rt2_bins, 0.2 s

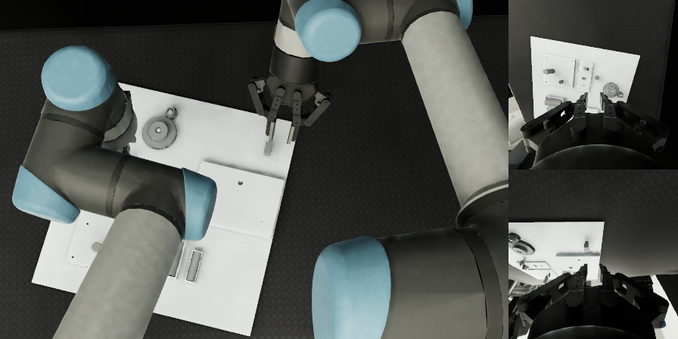R 555 -26 102, -60 17 -78, -28 -96 1, 24. L 523 222 148, 0 0 -100, 99 -12 0, 26. Camera 246 34 1099, 24 -1 -97, -5 -100 0

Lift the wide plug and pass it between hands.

0 130 130 119 128 129 129 182 121 132 126 128 129 182 176
